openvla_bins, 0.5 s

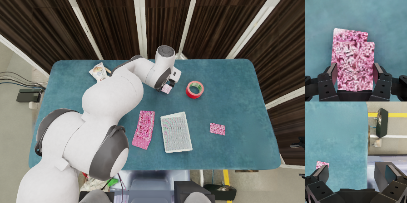R 505 204 503, 1 36 93, -2 93 -36, 85. L 56 -98 898, 0 33 94, -40 86 -30, 52. Camera 846, 0 -35 -94

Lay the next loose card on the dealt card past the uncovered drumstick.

128 128 128 128 128 128 255 85 138 103 127 126 124 89
